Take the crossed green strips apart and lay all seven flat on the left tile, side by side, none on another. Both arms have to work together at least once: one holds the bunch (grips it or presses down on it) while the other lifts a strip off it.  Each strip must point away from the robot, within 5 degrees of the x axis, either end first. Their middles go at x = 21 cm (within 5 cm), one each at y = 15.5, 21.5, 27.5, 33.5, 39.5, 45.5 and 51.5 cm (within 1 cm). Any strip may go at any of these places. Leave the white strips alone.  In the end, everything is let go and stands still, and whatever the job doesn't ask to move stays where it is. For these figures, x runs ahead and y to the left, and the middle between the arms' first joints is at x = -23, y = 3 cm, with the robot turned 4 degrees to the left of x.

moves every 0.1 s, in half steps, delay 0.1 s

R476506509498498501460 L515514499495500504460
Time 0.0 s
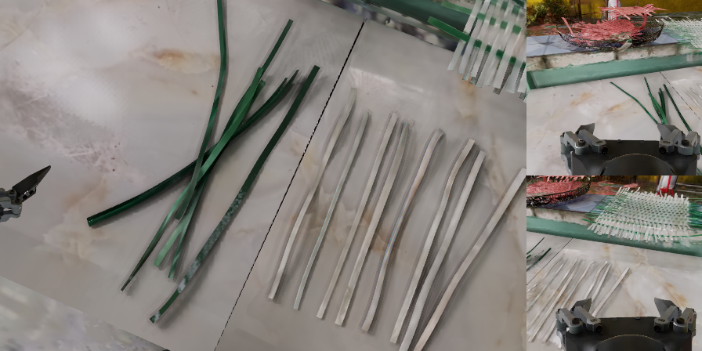C573 R580687257510556582599501487090e523644121 L431682320549554569580502440090e375639179

R451514518497494499460 L530528495489498506460
R431516526496490500460e523478487 L543526495488500507460
R429518527496490500460e537476484 L541522495486500508460e457502550
R423518527494488500460 L537520497486500509470e430480569
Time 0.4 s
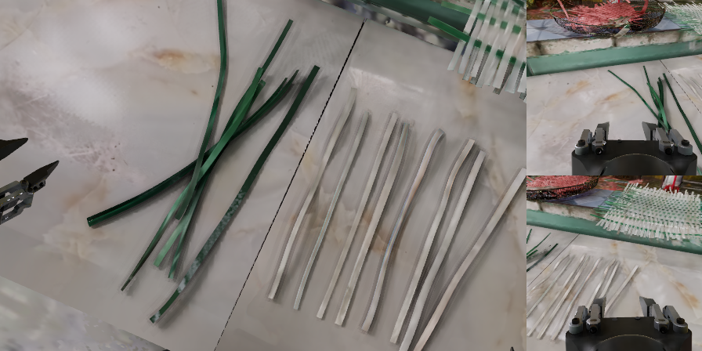C573 R572690261508558581600499491043e525643120 L435687319545561565582502442042e372641184

R447512518496492501470 L528514494492502507482
R448508522498490501486 L528518489489502506495
R441514524495488498500e548498503 L529524493484500508500e389416636
R427516527493486498500e560502507 L534530487480504514500e394414668
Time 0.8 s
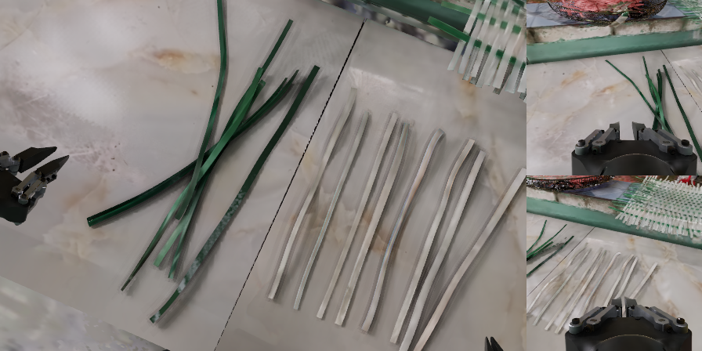C573 R561693264504561579600498497006e530642120 L440691319541569560583501444019e359635198

R445510519496488500500 L524522489487504511500
R446510520496488500500 L525518493488502509500
R440514523493486498500 L529522493483498511500e474468642
R428514529494484500500e571520531 L533524496482500513500e483466665
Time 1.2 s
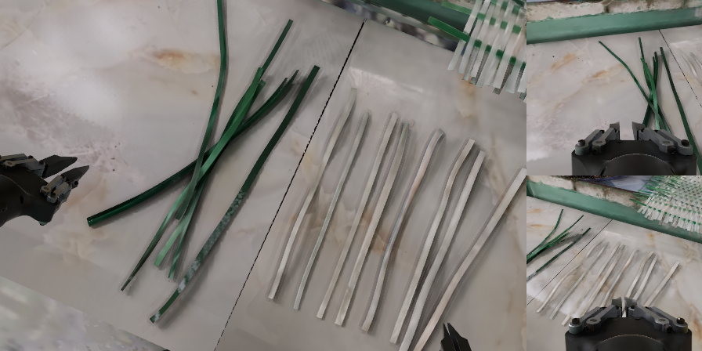C573 R550697268498565576600497506006e540643122 L445696317535578552583500444019e347625224

R448508522496490500500e579502524 L523516498489502511500
R445510519496488500500 L522518500488502509500
R436516522493484498500 L526524496483498511500e519486623
R427520523490480497500e687472605 L527524503482498513500e531508621
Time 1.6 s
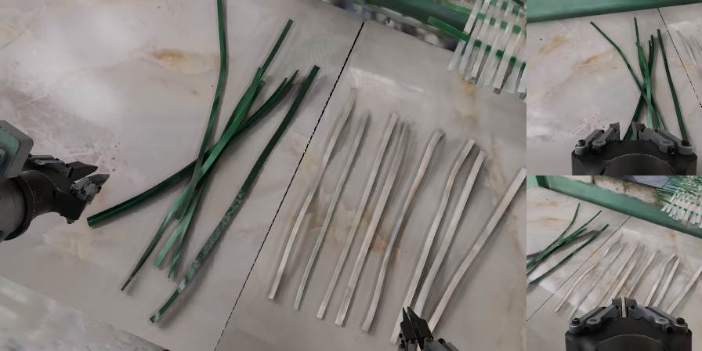C573 R539699273492568573599497513006e558644130 L450701315529586542583499444019e346623248

R450516515492486496500e626480585 L517514504489500511500
R450514515493486498500 L525516503488500509500
R437518519491484499500 L526524496483498511500e541516585
R433520525492482496500e591504639 L529524504482500513500e550512594
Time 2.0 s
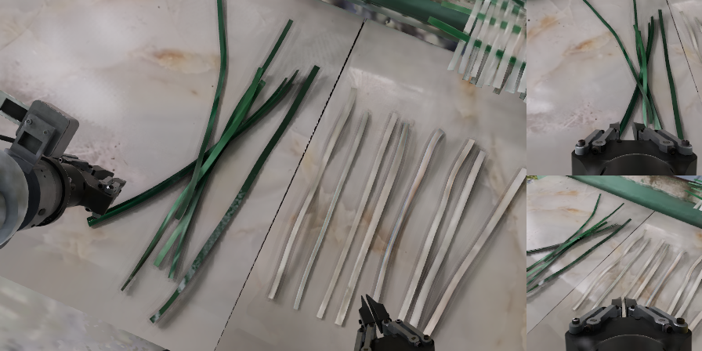C573 R527702277486572568597497523006e584642148 L455705314521593531584500445019e352626265

R453514518495486498500 L522516507488500509500
R453514518495486498500 L522516507490500508500
R439518521492486496500e538510623 L523526498485498510500
R431520526492484496500e535510643 L528528500483498513500
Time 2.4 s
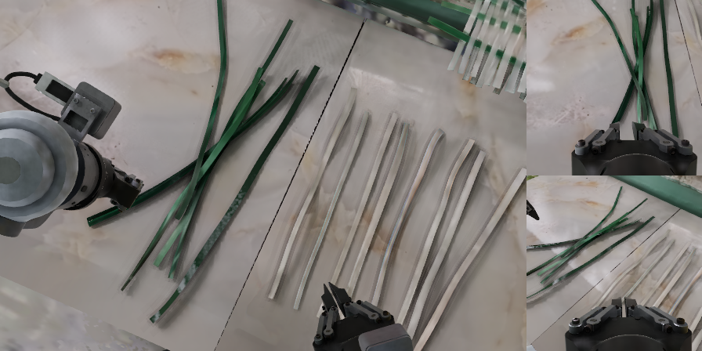C573 R516706280481575563595497532006e595643169 L459709314514597521584500446019e361629278

R453514518495488498500 L518520504488498509500
R458516518495490498500 L518522504489498506500e535500542
R444522521492488496500e501510604 L515530501488498509500e540500545
R433522527494486496500e494508622 L520534501487498511500
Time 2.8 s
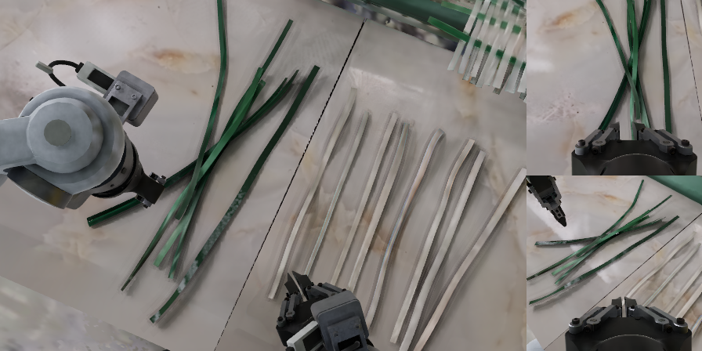C573 R505709284477579557592498540006e598646190 L463714313508599512585500447019e369632288

R458516520497490497500 L513524501490498508500
R459520515496490500500 L512526504491500505500
R447528518495490498500 L509532501491500505500e529488532
R434530525495490498500e469512595 L511538500492498507500e532486535
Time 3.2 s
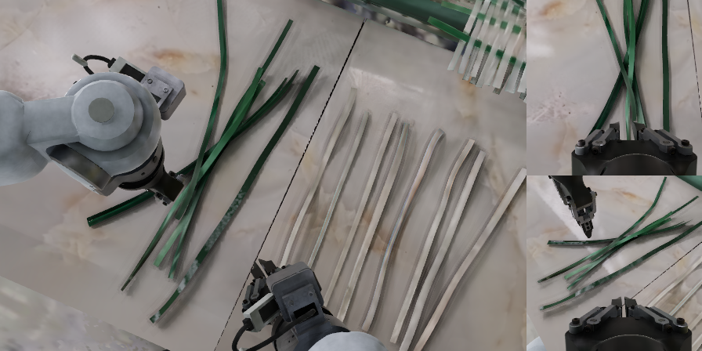C573 R494713288474581553588498547006e596648208 L467720313503600504585500448019e376635293

R457522516495492498500e483496575 L503526503496498506500
R462522519497494499500 L503522501
R450528521 L501524502e508484514
R438532523497496499500e454516571 L501528497e509480518
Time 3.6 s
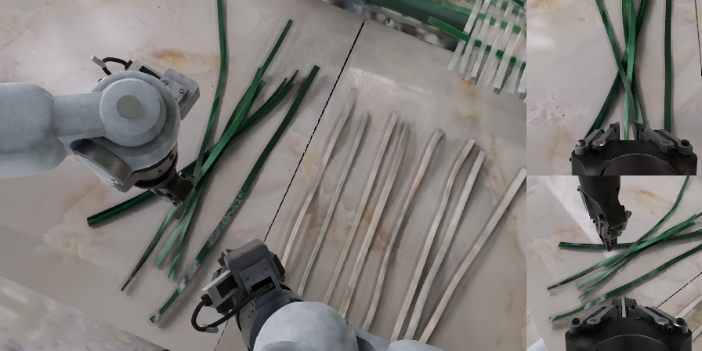C573 R484718292471582549586499551006e590650222 L468725313500600502586500448019e380633297

R458526514e473494564 L497518503
R470520518 L498508501
R469524514 Le506474517
R466522511e473494547 Le508466521
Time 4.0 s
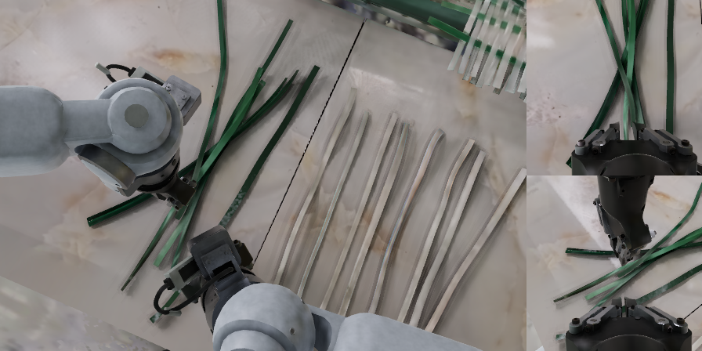C573 R474722296471583548585499553006e584652233 L468729312500600501586500448019e381631300

R473520508e480482550 L496498506
R482514509
R489510504 Le506470517
R491508504e493476537 Le511460524
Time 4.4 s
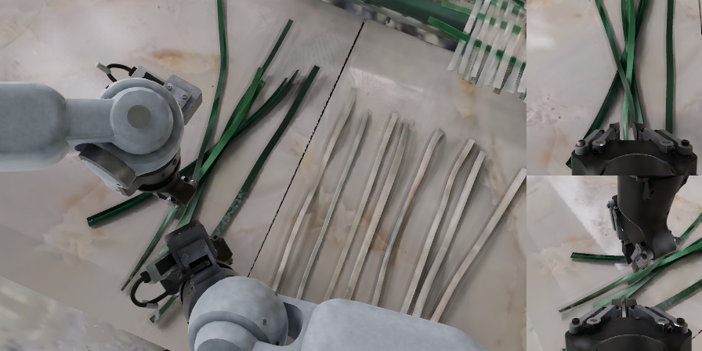C573 R469725298471583548585499553006e579650240 L468728313500600501586500448019e382627302

R491508504e491468544 L497500503
R494508507 L498502501
R493510503
R490508502e489482528 Le511464519
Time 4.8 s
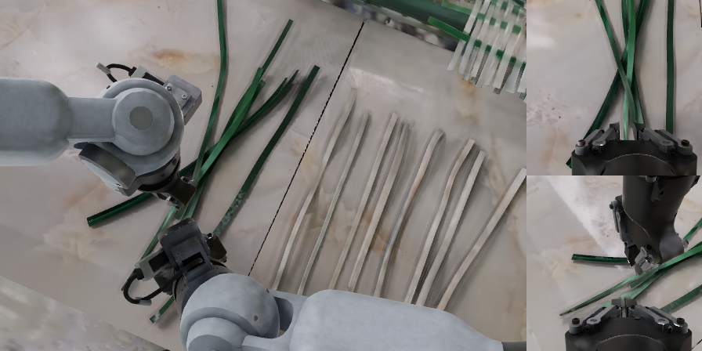C573 R467726299471583548585499552006e578647246 L468729313500600501586501448019e383623304

R490508502e489478532 Le512460521
R495506504 L499498503
R498504501
hold
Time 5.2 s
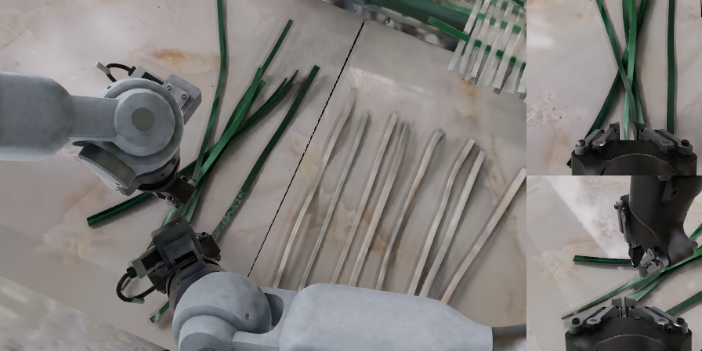C573 R465727299471583548585499552006e576645249 L468729313500600502586501448019e384619306

hold
hold
hold
hold
